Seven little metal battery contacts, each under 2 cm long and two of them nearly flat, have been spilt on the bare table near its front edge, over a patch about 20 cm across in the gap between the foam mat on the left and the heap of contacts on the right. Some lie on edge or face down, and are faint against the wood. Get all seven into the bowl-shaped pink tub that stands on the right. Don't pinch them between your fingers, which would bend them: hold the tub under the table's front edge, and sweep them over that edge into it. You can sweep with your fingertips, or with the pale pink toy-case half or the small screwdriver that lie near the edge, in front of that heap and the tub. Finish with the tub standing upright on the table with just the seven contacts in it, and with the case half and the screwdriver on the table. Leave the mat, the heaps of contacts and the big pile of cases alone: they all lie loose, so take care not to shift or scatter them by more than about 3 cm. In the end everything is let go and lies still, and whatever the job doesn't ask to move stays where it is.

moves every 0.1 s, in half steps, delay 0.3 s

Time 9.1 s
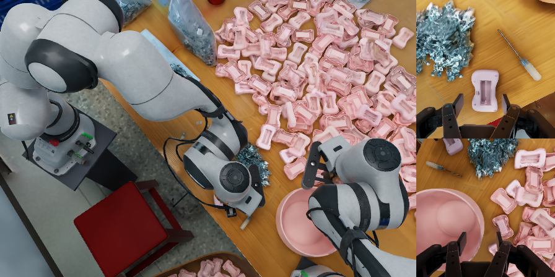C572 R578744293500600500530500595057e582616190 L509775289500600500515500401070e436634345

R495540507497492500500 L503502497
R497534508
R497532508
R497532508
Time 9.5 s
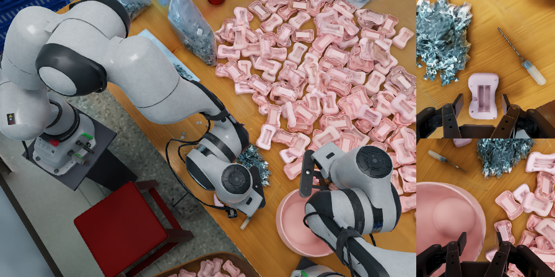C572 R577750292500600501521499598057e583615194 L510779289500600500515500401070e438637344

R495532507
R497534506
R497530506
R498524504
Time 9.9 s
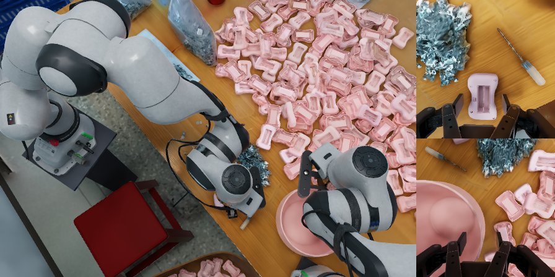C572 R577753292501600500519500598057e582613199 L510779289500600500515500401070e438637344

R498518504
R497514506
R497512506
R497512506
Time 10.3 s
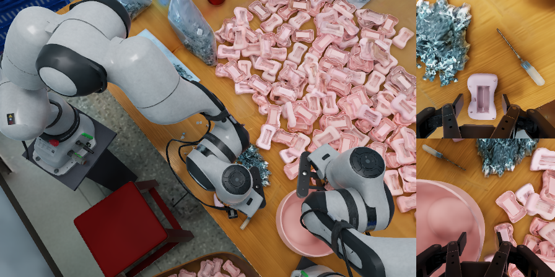C572 R577756292501600500519500598057e582613203 L510779289500600500515500401070e438637344

R498512504
R499508501
R499504501
hold
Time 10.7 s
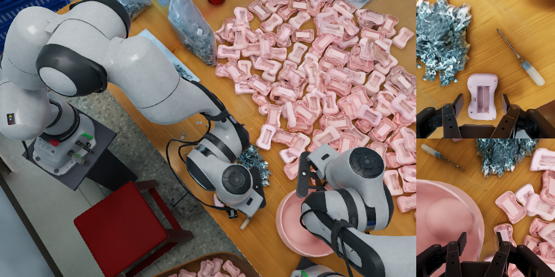C572 R577757293501600500519500598057e582612204 L510779289500600500515500401070e438637344

R501496504
R501496504
R501496504
R501496504
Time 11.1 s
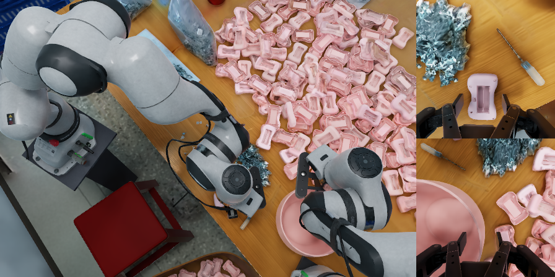C572 R576758293500600500518500598057e582612206 L510779289500600500515500401070e438637344

R500496503
hold
hold
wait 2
R500500497500500500460 L500498503500500500460
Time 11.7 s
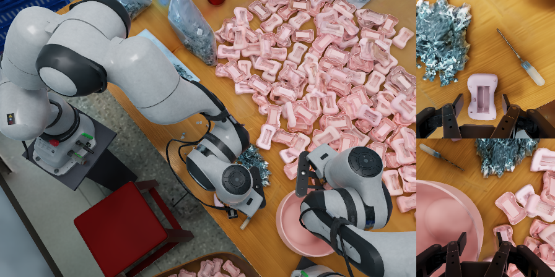C572 R576758293500600500518500598057e582612206 L510779289500600500515500401070e438637344

R500500497500500500460 L500500503500500500460
R500500497500500500460 L499500501500500500460
R500500497500500500461 L499500501500500500460
R500500497500500500477 L499500501500500500460
R500500497500500500484 L497500500500500500460
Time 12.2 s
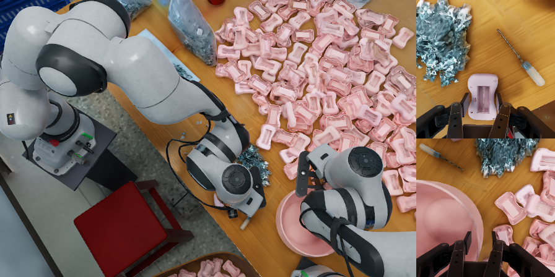C572 R576758293500600500518500598040e582612206 L510779289500600500515500401051e438637344

R500500497500500500492 L497500500500500500460
R500500497500500500492
R500500497500500500492
hold
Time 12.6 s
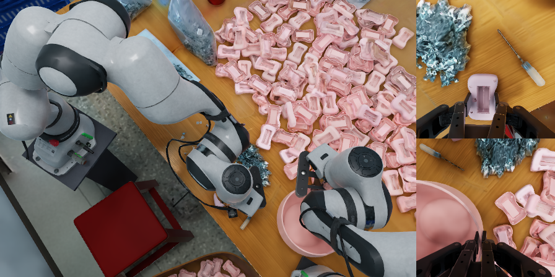C572 R577758293500600500518500598008e582612206 L510779289500600500516500401042e438637344

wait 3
R500484497 L499480501
R501468499 L499460501
R500448500 L491432511500488500490
R500430506 L479410519500476503490
R498420510 L466414531500462506490
R498420510 L457428542500456506490
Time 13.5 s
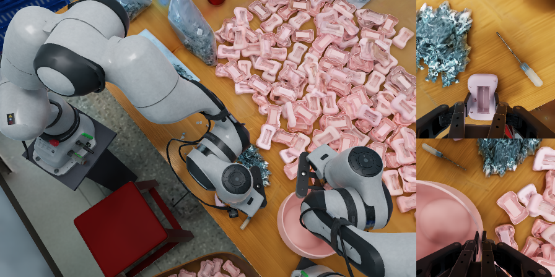C572 R577757292501600499518501598008e583612204 L511776289501600500516500401042e437635344

R497440508 L451452544500452506490
R495460507 L448472544500450506490
R494478505 L450484540497448506490
R494488505 L456488537496448504490
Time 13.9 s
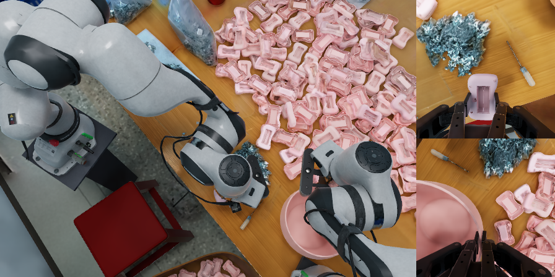C572 R577748292501600499518501598008e584615195 L510765292502600501533500406042e429628344

R494492505 L461488538496448504490
R494492505 L463488539496448501490
R494492505 L464486538496448501490
R494492505 L464484538496448501490
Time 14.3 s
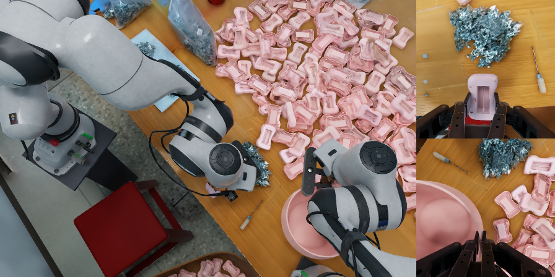C572 R577745292501600500518500598008e584616191 L503762299501600502556501417042e422623344

R496494504 L464484538496448501490
R494496503 L467484535497452500490
R496498501 L475486526497464500490
R496500498 L478488520497468500490
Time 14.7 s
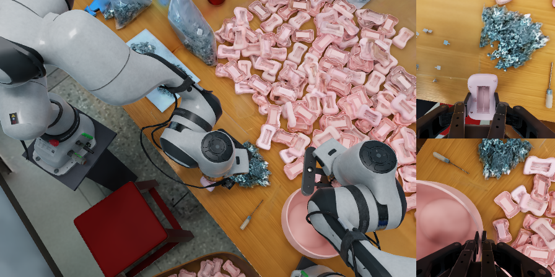C572 R577745293501600500518500598008e584616191 L499761304500600501574501433042e417620344

R497500500 L481488515496472501490
L484490512496474501490
L487492512496476501490
L490492507496482501490
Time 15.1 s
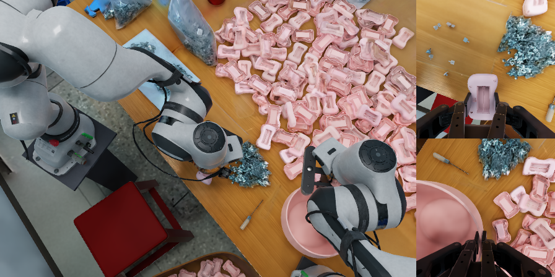C572 R577744293501600500518500598008e584616191 L495760309500600502587501450042e411618344

L490492507496484501490
L488492508496482501490
L488492508497482500490
L491494505497488500490
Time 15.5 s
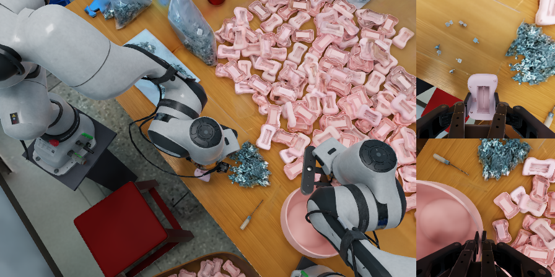C572 R577744293500600500519500598008e584616191 L493759312500600502592501461042e409617344

L496494501497492500490
L497494497496496501490
L499496496
L499496496
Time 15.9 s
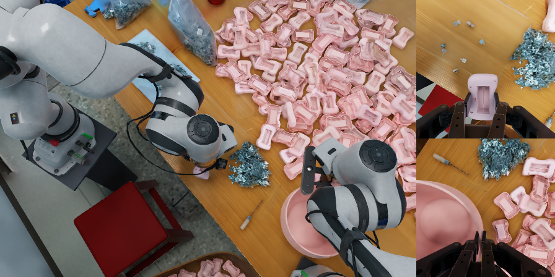C572 R577744293500600500519500598008e584616191 L492759314500600502595500468042e407616343

L500496497
L500496497
L500498497
hold
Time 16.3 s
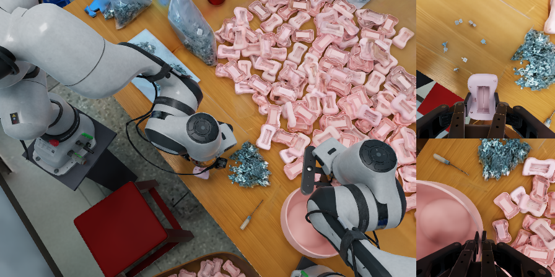C572 R577744293500600500518500598008e584616191 L492759314500600501595500470042e407616343

hold
hold
hold
hold
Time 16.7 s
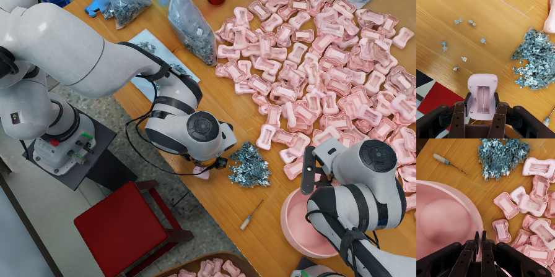C572 R577744293500600500518500598008e584616191 L492758313500600500595500470042e406616343

R487500504500508500492 L505502509500494500490
R473498508500514500492 L512502519500488500490
R447498518500528500492 L523506538500474500490
R425498524499540499492 L534508556500464500490
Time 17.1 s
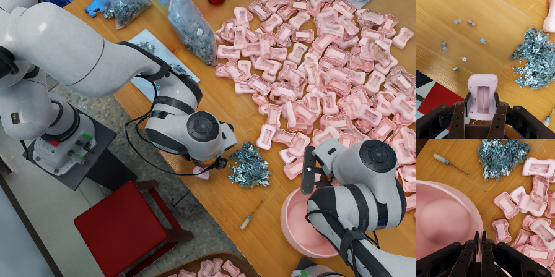C572 R576744293500600500519500598008e584616191 L492758313500600500595500469042e406616344

R439502522499534499492 L530508543500468500490
R434508522497536497492 L537510544500464500490
R428512525496542498492 L546514545500460500490
R439514522496536498492 L542516535500466500490
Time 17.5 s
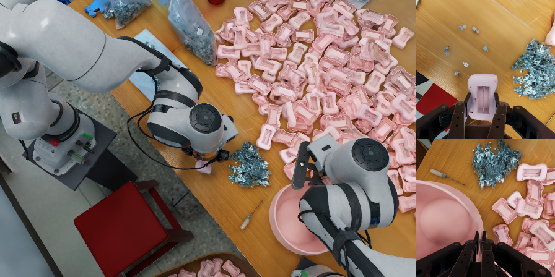C572 R569742295499600502530499595008e583616191 L494758319500600500598500478042e407616345

R429514526496538498492 L546520542499464501490
R421516526496544498492 L551526548500460503490
R432516523496538498492 L546528539500464503490
R424516520496540498492 L551534545500462503490
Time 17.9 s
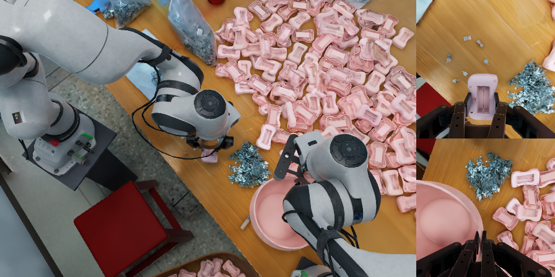C572 R559741297499600502545499589008e582615195 L497757327501600500600499494042e407616346

R418518517497542500492 L554540551500460503490
R430518515497538500492 L549538545501466504490
R422518509497538500492 L553552550501468504490
R416518505497542500492 L555564550503468503490
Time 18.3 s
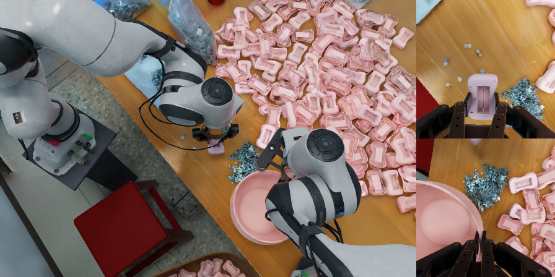C572 R549741299500600501561499579008e579613200 L502758334501600499599499511042e410617349

R426518505500538500492 L552564542503474503490
R419520500500540500492 L548572532503480503490
R412520495499542501492 L543574523504486502490
R418520496499538501492 L537570518504490502490
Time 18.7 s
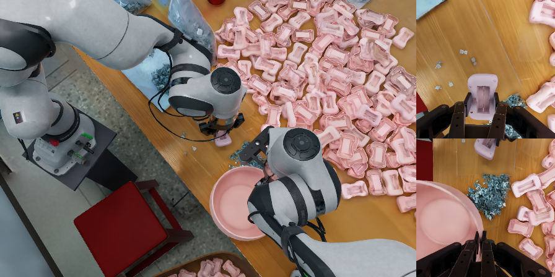C572 R539741299500600500573500569008e577613203 L506760340501600499597500525042e414619351

R414520491499540501492 L531556510503494500490
R410522490499542501492 L525542507503494500490
R413522490499540501492 L521532505506496500490
R409524485499540501492 L518526505506496500490
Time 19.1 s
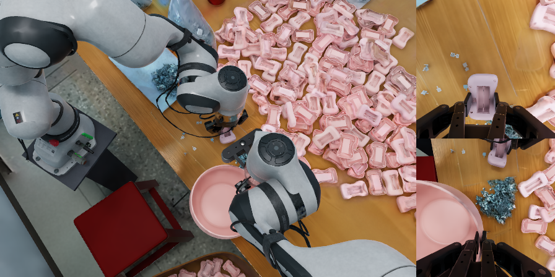C572 R526741296500600501585499553008e574612206 L510768345500600498595501532042e421623354

R406524482499540501492 L518524505506496500490
R405524481498540504492 L517526504506496500490
R402524478498540504492 L515524502
R401522476498540504492 L513522499
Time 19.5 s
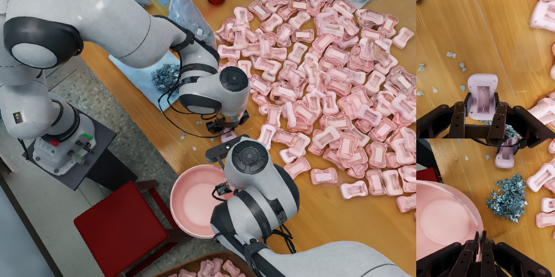C572 R514742292501600501593499537008e571612209 L511769345500600498595501532042e423625355

R398522476498540504492 L507514499
R396524478497540503492 L503504500
R398526479499540501492
R399526483499540501492 L497492503
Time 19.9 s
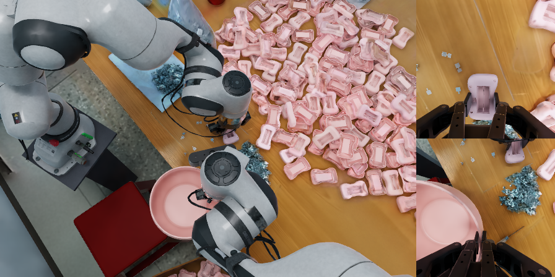C572 R501743287501600501598499519008e568612212 L513772345500600500594500533042e426626355

R427526496499528501492 L497492503
R428534498500530503492 L496492501
R425542497501536501492 L494492503
R427544496501536501492 L494492503
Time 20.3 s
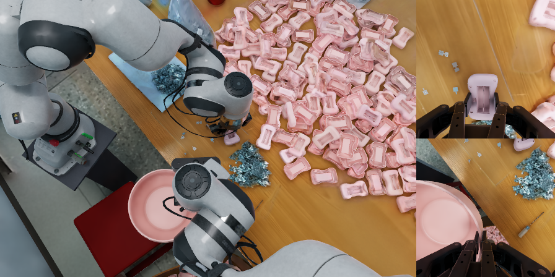C572 R487743281501600500600499501008e564612218 L513773345500600500594500534042e427627355

R420558489500538503492 L494492503
R419570487498542504492 L494494503
R430566491497536506492 L493494501
R435580491496538504492 L493496501
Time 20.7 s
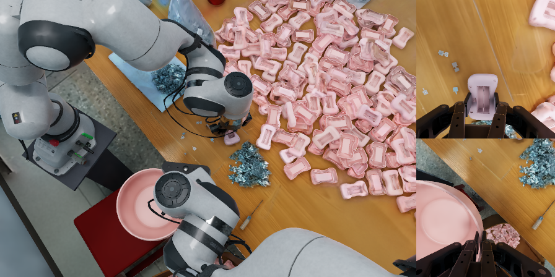C572 R480746279502600501599499488008e562613225 L513773345500600500594500534042e427627355

R441590497496540504492 L492498500
R450584502498536504492 L492500500
R452594500498538504492 L493500501
R453602499498540504492 L494500500
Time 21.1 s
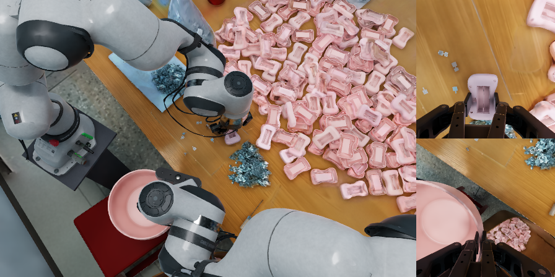C572 R470754276502600501595499468008e557616238 L514772345500600500594500533042e427627355

R457596501500536503492
R456602499500538503492
R453606499500540503492
R457600501500536503492
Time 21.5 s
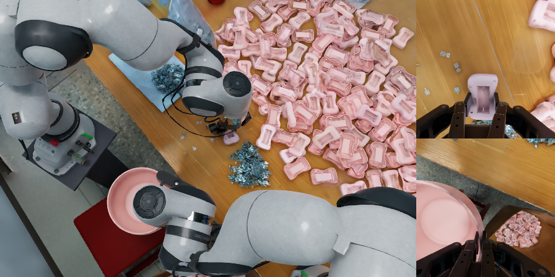C572 R465764275501600500587499451008e551622248 L513772345500600500594500533042e426627355

R455604500500536503492
R455610503501538501492
R457604503501536501492
R457608503501538501492
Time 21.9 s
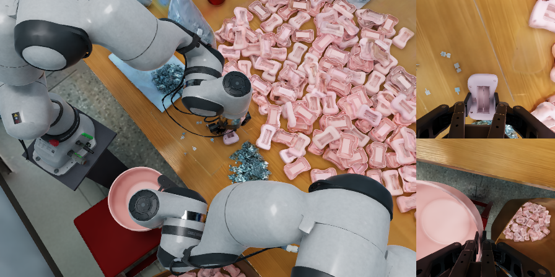C572 R460775274501600500576499436008e542629254 L513772345500600501594500533042e426626355

R456612505501538501492
R461606508503536500492
R465604515503540500492
R469604525503544500492
